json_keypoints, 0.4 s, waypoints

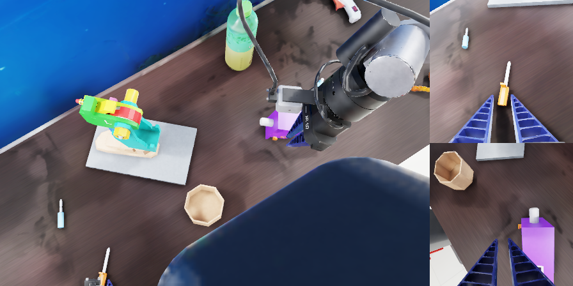R 267 -251 93, 11 50 -86, 80 -55 -22, 18. L 228 215 19, 70 -22 -67, -45 -87 -19, 29. Camera 136 6 878, 25 -15 -96, -52 -85 0
{"right": {"points": [254.6, -310.2, 196.0, 252.0, -240.3, 96.7, 282.9, -261.4, 88.4]}, "left": {"points": [143.4, 241.7, 99.3, 216.9, 193.6, 13.9, 239.1, 236.3, 23.1]}}

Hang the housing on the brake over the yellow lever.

{"right": {"points": [254.7, -310.2, 196.0, 251.8, -240.0, 96.7, 283.3, -261.6, 88.2]}, "left": {"points": [144.4, 241.3, 99.4, 223.8, 205.7, 16.2, 232.9, 223.2, 19.8]}}
